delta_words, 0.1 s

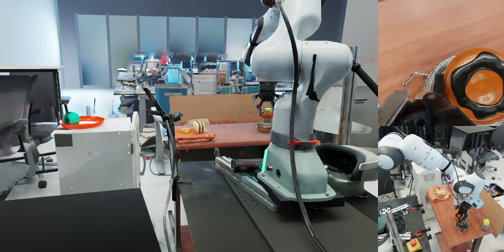R 385 278 1374, -1 96 -27, -99 3 14, 59. Camera 374, 0 24 97, 100 0 0

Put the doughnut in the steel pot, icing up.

R right 9 down 30 away 23 cw 2 tipleft 2 close 40
